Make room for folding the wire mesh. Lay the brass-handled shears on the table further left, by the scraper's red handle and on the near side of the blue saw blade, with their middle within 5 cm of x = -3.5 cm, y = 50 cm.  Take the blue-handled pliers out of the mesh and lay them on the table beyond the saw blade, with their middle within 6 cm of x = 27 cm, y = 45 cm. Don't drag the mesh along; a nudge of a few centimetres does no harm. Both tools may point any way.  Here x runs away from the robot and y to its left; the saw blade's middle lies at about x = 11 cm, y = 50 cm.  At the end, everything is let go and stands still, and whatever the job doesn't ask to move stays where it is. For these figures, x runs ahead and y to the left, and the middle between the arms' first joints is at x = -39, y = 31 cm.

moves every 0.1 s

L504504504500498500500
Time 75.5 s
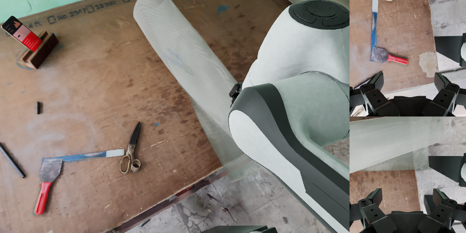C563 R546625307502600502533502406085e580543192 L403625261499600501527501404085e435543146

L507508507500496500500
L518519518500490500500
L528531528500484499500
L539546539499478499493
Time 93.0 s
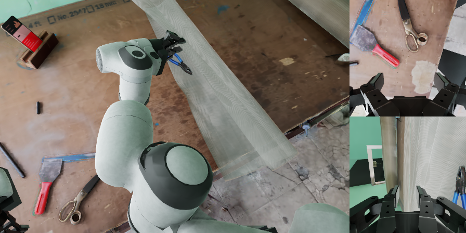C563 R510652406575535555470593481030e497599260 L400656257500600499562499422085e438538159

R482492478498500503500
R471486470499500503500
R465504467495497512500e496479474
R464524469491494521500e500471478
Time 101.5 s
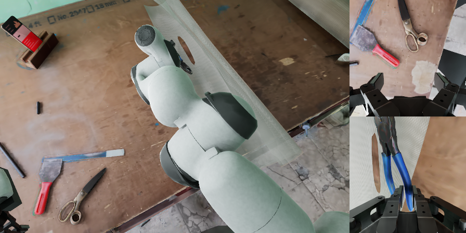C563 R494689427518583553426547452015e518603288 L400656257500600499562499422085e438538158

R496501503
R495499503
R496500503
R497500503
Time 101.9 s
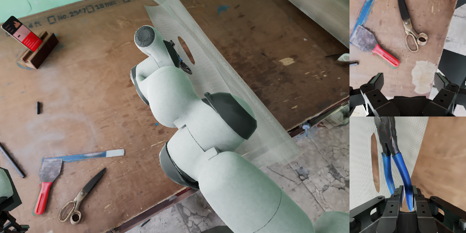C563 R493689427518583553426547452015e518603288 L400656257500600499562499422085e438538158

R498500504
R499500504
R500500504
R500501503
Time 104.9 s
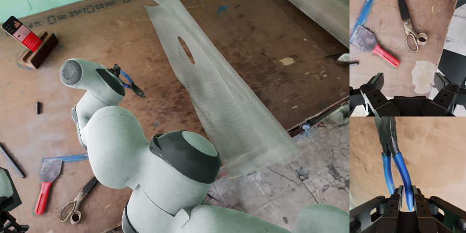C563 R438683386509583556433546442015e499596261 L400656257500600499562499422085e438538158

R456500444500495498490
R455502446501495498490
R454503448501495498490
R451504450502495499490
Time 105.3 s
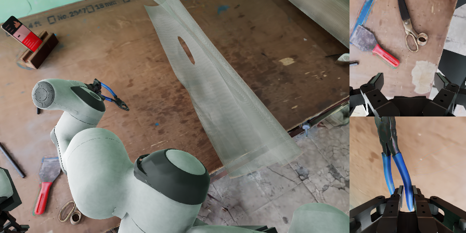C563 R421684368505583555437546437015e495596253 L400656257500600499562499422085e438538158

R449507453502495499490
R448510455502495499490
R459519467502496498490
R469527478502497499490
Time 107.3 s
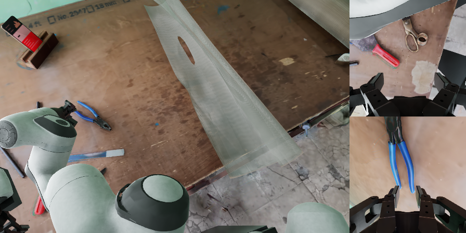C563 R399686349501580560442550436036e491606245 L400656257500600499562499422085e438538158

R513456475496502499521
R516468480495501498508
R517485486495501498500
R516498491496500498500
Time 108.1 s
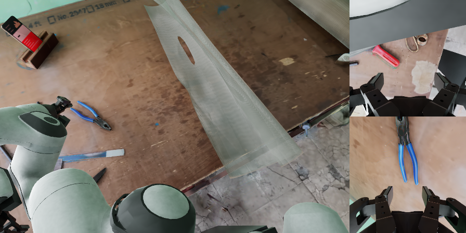C563 R401676345503581559441549436050e491597239 L400656257500600499562499422085e438538158

R508502493
R507501495
R505500497
R503500499
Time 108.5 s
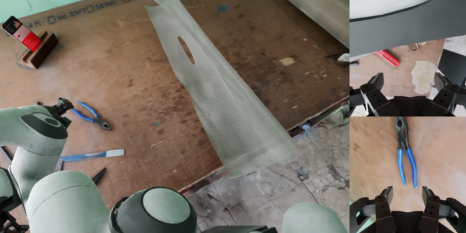C563 R403676343504582557442548435050e492595238 L400656257500600499562499422085e438538158

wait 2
R499502501
R498502501
R498501501
R498501501
R498501501
R498501501
R498501501
R498501501
R504498505
R509496508499501501500
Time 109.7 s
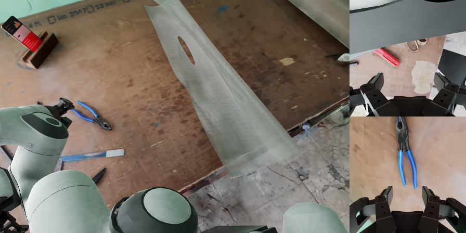C563 R403676343504582557441548434050e492594238 L400656257500600499562499422085e438538158

R526488517497502502495
R541481526495504503495
R560471535492505504491
R572465538490507505495
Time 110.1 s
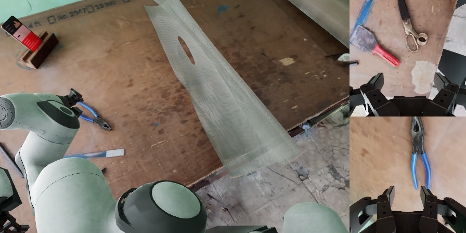C563 R413672352504584554438544435043e494588240 L400656257500600499562499422085e438538158

R578462537489507506491
R580462534488507506495
R578464531488507506490
R576466530488507506495
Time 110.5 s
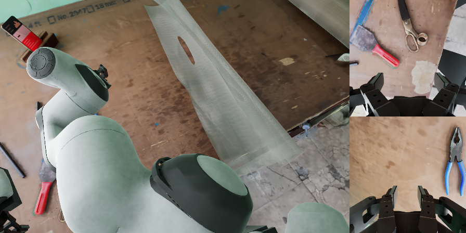C563 R437660366503589545431535437033e503574247 L400656257500600499562499422085e438538158

R574468530488506507491
R573469530487506506495
R573469530487507506491
R571468530487507506495
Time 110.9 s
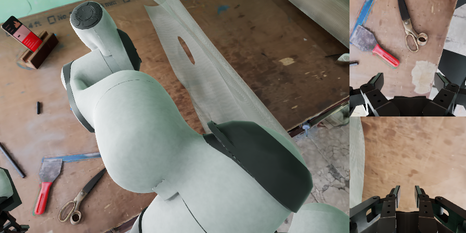C563 R460650378501593536424524439024e513564254 L400656257500600499562499422085e438538158

R570467531488507507491e542474529
R568467532488506507500e541480530
R567467534488506507491
R567466537488507507494
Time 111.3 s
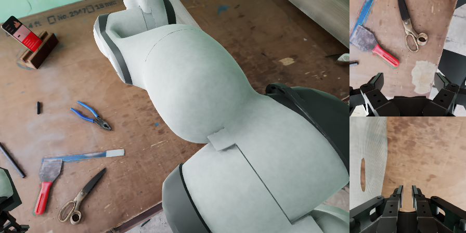C563 R484641389497597525419512443014e524558263 L400656257500600499562499422085e438538158

R566469540489506506492
R564474541491506504500
R562482543494504502500
R561489545497502500500
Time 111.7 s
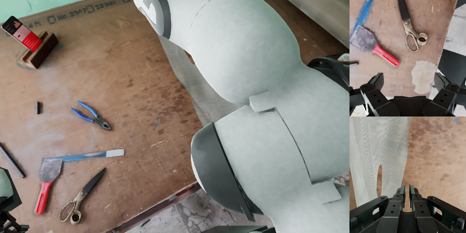C563 R506632400492598517415503447008e533558272 L400656257500600499562499422085e438538158

R560500546
R559509547
R550522542
R542532537e513530536
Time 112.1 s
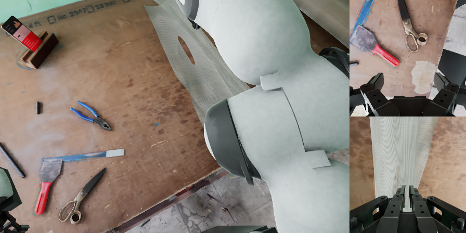C563 R525634411492598517415502447008e538563281 L400656257500600499562499422085e438538158

R525540525e508526528
R511544516
R493536505501500497500
R479528495503500496500
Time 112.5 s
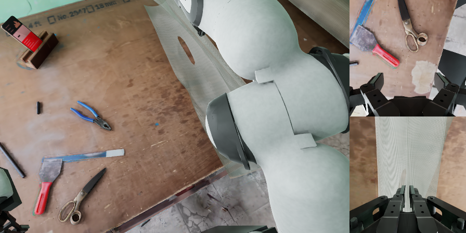C563 R528646415493599516415503447008e539568286 L400656257500600499562499422085e438538158

R469517485504500493500
R466509478506501491500
R467504473506503488500
R470501470507504487500
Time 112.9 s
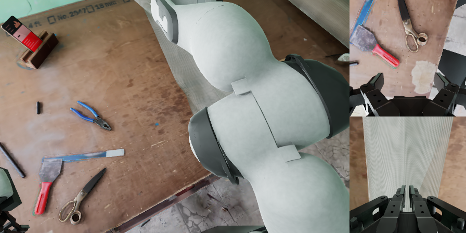C563 R515651411500598521417512445008e532568281 L400656257500600499562499422085e438538158

R476508470507504487500
R481516473507504487500
R488528477508504486500
R493536481508504486500
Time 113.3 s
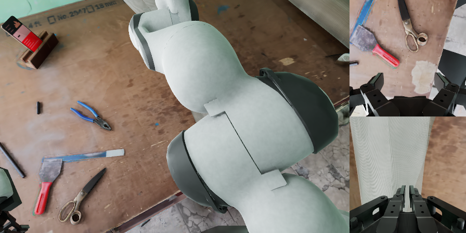C563 R505656403511596527419524446008e523568274 L400656257500600499562499422085e438538158

R497542487509504485500
R499545492510503484500
R502543497510503485500
R503541500510503486500
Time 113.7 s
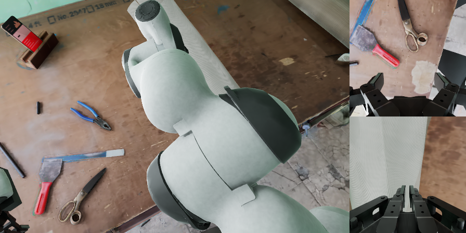C563 R501669399522592533423537449008e515573270 L400656257500600499562499422085e438538158

R506532503508503489500
R508524504506503491500
R507507503505503494500
R505492502504503496500
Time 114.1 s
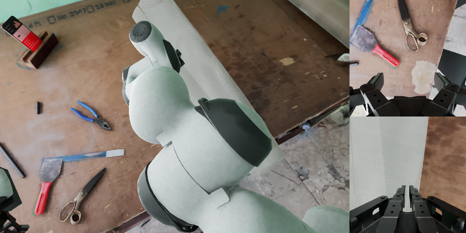C563 R501678399527589536425543450008e511579270 L400656257500600499562499422085e438538158

R496473493504503497517e501485487
R489461484503502497517
R477453470502503498540
R470449457501503499532
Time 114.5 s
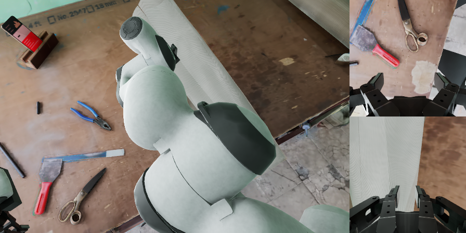C563 R496669396529587539426546451034e510575265 L400656257500600499562499422085e438538158

R471451452500503499540
R474456452500503499537
R485468463500504499531
R495478474501504499518
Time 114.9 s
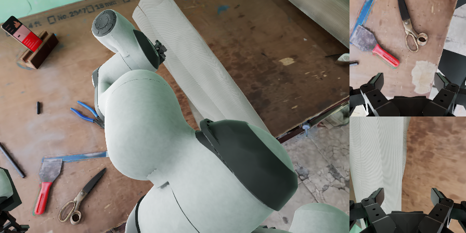C563 R484657384528588539426545450082e510568255 L400656257500600499562499422085e438538158

R505488486501504498506
R510493494501504498500
R512496497501504498500
R511495498501504498500
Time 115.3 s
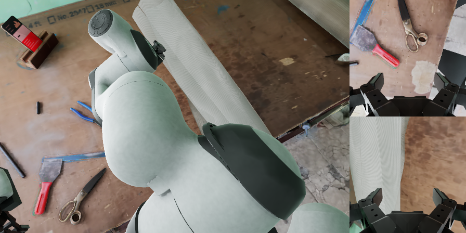C563 R484656382528588538426545450085e510566253 L400656257500600499562499422085e438538158

R509495498501504498500
R508495498501503498500
R506495498501503499500
R503496497
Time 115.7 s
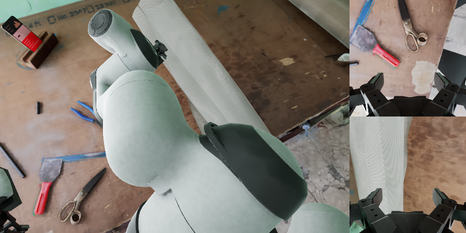C563 R486655382530587538425547453085e511566253 L400656257500600499562499422085e438538158

R502497497
R501499497
hold
hold
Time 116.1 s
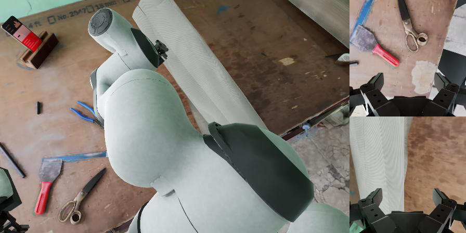C563 R486654382530587538425546453085e511565253 L400656257500600499562499422085e438538158

hold
hold
hold
R500500502
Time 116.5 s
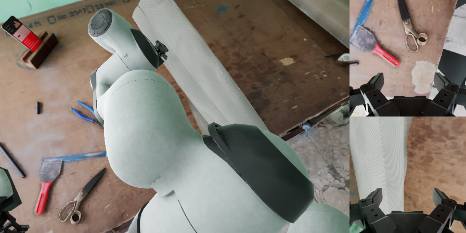C563 R486655381530587538425546453085e511565253 L400656257500600499562499422085e438538158

R500500502
hold
hold
hold
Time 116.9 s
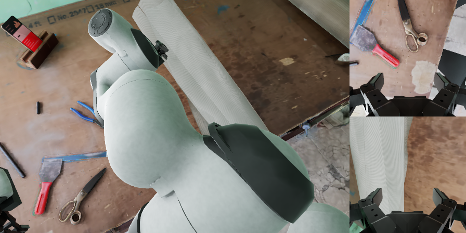C563 R486655381531587538425546453085e511565253 L400656257500600499562499422085e438538158

hold
hold
hold
hold
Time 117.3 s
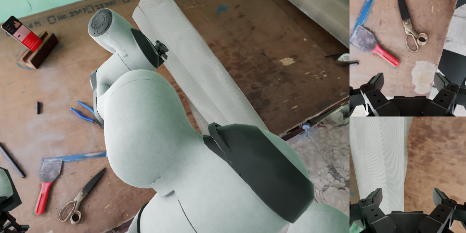C563 R486655381531587538425546453085e511565253 L400656257500600499562499422085e438538158

done
